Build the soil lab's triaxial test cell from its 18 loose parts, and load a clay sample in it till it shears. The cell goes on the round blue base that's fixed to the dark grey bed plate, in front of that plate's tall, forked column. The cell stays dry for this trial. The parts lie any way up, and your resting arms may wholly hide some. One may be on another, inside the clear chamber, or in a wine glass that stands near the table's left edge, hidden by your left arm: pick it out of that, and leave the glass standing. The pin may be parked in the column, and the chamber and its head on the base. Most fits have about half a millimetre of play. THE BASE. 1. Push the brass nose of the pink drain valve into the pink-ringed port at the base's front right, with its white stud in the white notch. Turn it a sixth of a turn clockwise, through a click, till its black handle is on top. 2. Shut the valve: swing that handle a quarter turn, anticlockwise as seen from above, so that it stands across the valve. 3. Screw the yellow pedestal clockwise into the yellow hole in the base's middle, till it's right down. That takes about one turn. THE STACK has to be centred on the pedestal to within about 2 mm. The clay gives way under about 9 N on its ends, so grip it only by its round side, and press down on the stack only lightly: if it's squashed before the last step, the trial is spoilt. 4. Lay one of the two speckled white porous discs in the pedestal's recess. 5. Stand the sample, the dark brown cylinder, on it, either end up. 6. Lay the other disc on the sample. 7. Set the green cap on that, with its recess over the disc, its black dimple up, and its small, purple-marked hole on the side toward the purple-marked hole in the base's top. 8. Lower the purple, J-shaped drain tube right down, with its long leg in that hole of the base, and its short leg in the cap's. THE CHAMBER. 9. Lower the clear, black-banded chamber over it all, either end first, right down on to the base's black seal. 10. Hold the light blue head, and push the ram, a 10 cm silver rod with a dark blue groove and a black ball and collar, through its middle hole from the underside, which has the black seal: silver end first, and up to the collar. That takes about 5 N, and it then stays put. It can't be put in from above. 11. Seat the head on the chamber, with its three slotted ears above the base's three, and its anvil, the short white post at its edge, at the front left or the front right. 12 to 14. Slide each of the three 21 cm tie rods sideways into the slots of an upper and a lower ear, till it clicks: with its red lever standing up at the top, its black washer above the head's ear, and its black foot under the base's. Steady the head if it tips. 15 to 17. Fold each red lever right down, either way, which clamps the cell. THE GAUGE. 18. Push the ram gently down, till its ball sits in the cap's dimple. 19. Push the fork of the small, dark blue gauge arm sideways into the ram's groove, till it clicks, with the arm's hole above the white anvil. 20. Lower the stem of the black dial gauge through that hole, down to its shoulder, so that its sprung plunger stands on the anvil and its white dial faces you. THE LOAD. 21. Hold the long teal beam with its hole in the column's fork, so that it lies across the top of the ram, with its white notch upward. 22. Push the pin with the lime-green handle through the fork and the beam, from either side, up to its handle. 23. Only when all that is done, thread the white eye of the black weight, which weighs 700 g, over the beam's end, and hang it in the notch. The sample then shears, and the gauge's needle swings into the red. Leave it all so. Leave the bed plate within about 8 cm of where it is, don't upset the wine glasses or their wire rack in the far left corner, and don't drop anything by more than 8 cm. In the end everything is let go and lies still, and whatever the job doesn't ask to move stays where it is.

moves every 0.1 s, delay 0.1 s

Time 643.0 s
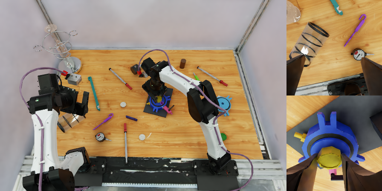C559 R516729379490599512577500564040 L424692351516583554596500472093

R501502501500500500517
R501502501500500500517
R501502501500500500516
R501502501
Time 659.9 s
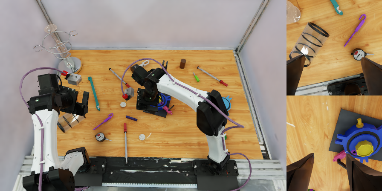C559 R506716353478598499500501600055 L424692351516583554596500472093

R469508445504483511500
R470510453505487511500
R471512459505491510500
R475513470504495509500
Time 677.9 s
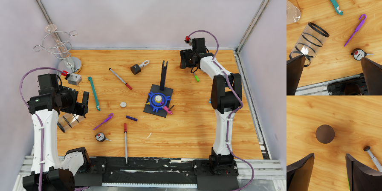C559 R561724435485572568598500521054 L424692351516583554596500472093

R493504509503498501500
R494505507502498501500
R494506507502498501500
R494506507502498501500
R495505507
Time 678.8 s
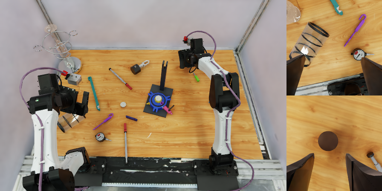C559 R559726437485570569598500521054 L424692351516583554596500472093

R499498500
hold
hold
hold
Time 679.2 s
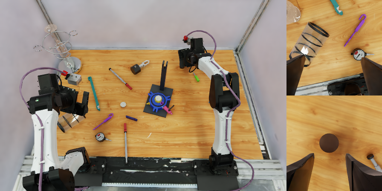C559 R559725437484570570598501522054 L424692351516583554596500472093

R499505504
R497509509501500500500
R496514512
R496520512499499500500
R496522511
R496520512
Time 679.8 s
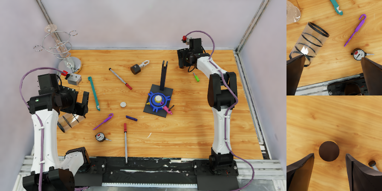C559 R558729441483569570597501523054 L424692351516583554596500472093

R497516508
R497513506
R498508503
R498504503
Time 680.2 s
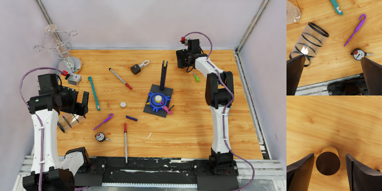C559 R557734443483570570597501523054 L424692351516583554596500472093

R499502502
R499501502
R499503500
R499504500
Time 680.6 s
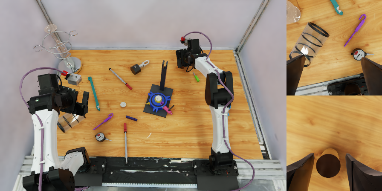C559 R557733444483569570597501523054 L424692351516583554596500472093

R500504499
R500503500
R500502500
hold
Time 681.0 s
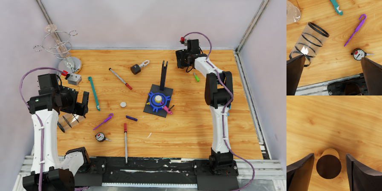C559 R557734444483570570597501523054 L424692351516583554596500472093

hold
hold
hold
R500499500500500501460
R500499500500500501460
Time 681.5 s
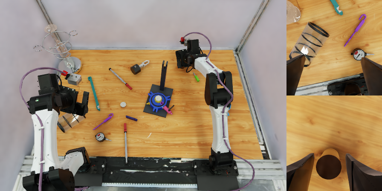C559 R557734444483570569597501523044 L424692351516583554596500472093

R500499500500500501460
R500499500500500500469
R500499500500500500469
R500499500500500500469
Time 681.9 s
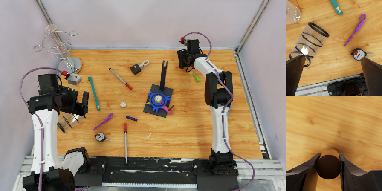C559 R557734444483570569597501523032 L424692351516583554596500472093

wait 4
R501499494497500500490
R501499489495500499490
R505488485495501499490
R509478482495502499490
R513464471495504499490
R516451459496505499490
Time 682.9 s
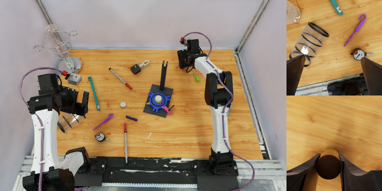C559 R557734441483573566597501523032 L424692351516583554596500472093

R513440447497506499490
R510432440499507498490
R507436437500509499490
R506446432498511498490
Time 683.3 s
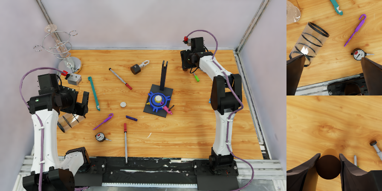C559 R559717427485574565598502520032 L424692351516583554596500472093

R501459429496512498490
R497467427495512498490
R494474427495514497490
R493477427496515497490
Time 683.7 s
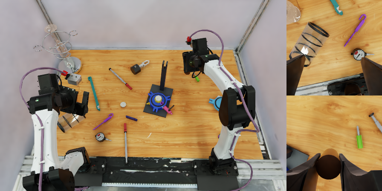C559 R556705408489575565599502514032 L424692351516583554596500472093

R491480429498516496490
R490483431499517496490
R488489436501518496490
R486493440502518496490
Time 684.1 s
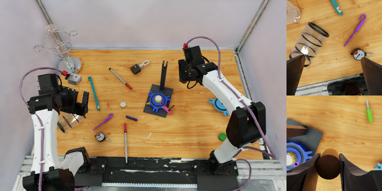C559 R546697388495575566600501507032 L424692351516583554596500472093

R477496452507518499490
R469496463511517502490
R462505477512515503490
R459513488511513504490
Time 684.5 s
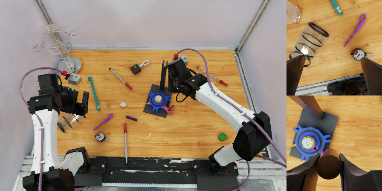C559 R531696374497572570600503501032 L424692351516583554596500472093

R463522505509511503490
R466533516505508500490
R478535524502506498490
R486527527501503498490
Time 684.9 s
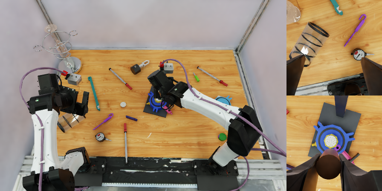C559 R517707374497571571600504500032 L424692351516583554596500472093

R498512524502504498490
R506503519503505498490
R510499512503505497490
R511499508502504497490
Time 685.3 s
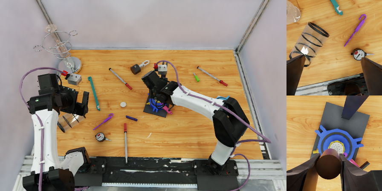C559 R515711378499571570600504498032 L424692351516583554596500472093

R510498506502504497490
R510497506502504497490
R510497506502504497490
R511498506502504497490
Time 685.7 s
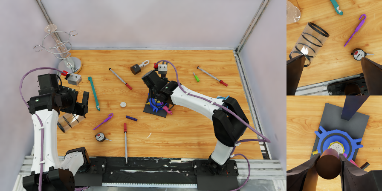C559 R514711379498571570600504498032 L424692351516583554596500472093

R511499505502504497490
R510500504501503497490
R507500502501502497490
R504500500
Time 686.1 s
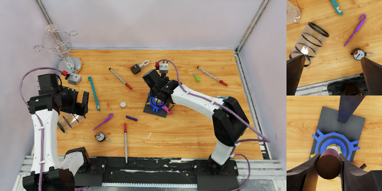C559 R517711380502570571600502495032 L424692351516583554596500472093

R502501499
R501501498
R500501498
R499501498
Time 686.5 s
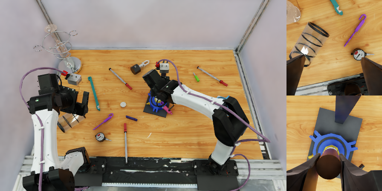C559 R517711380503570572600501495032 L424692351516583554596500472093

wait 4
R497507497496499501490
R496513495492499502490
R495517497492499503490
R494517500494499504490
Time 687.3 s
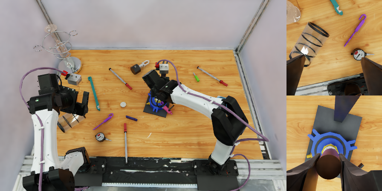C559 R517713380504572569600499496032 L424692351516583554596500472093

R497515500496500504490
R500513500497501503490
R499511500498501503490
R498512499498500504490
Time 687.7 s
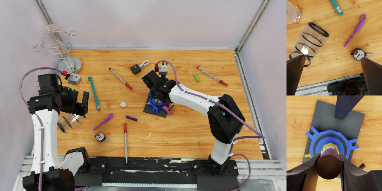C559 R517716380504574567600498496032 L424692351516583554596500472093

R498512499498500504490
R499511499498500504490
R499510498498500503490
R499510498498500503490
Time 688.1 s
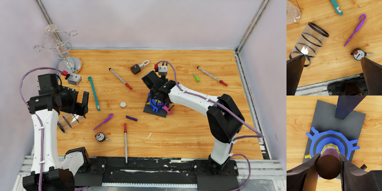C559 R517717380504574567600499496032 L424692351516583554596500472093

R499510498498500503490
R499510498498500503490
R500508498498500503490
R499505499
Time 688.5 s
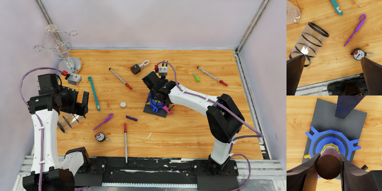C559 R517719379503575566600499496032 L424692351516583554596500472093

R498501500
R498499500
hold
hold
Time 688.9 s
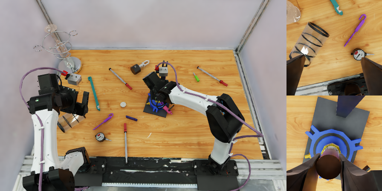C559 R517719380502575566600502496032 L424692351516583554596500472093

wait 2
R501500491498498499490
R501501483496496499490
R500493478497493502490
R499485472498489505490
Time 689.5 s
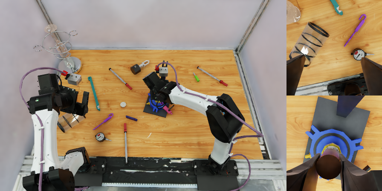C559 R517719379501575566600503496032 L424692351516583554596500472093

R501474467499483509490
R499463466502477512490
R497452468507470515490
R493446470511464518490
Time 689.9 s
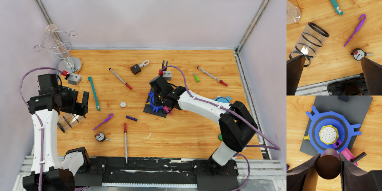C559 R519714368484576563599511511032 L424692351516583554596500472093

R492446476516460518490
R492449481520458517490
R489453486526456515490
R487454490532456514490
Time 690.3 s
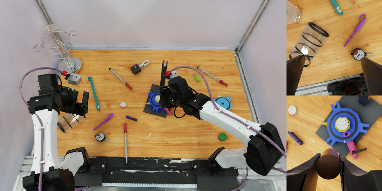C559 R521702361452563562587523543032 L424692351516583554596500472093

R485456496537457513490
R484456501541458512490
R483464513539464510490
R483472521536470509490
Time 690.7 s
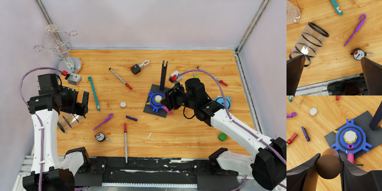C559 R521696361428542555566516574032 L424692351516583554596500472093

R483485530528478507490
R484498534520484504490
R486504532513490503490
R489504529510494502490
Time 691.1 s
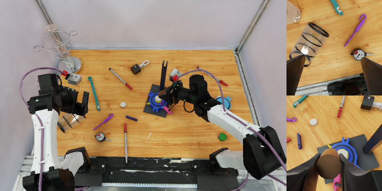C559 R519701371420533550555507583032 L424692351516583554596500472093

R492498522507497502490
R495496518505499501490
R496489513505498501490
R495483511506498502490
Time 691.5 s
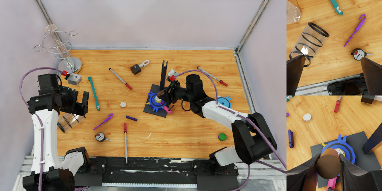C559 R519708374420535549555509583032 L424692351516583554596500472093

R495480510507498502490
R495480509507498502490
R495481509507498502490
R495481508507497502490
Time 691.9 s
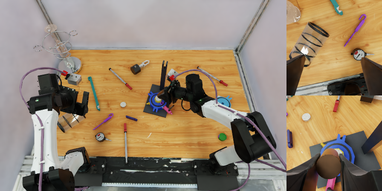C559 R519707375420535549555508583032 L424692351516583554596500472093

R495483507507498502490
R496489504505498501490
R498495501503498501490
R498498500
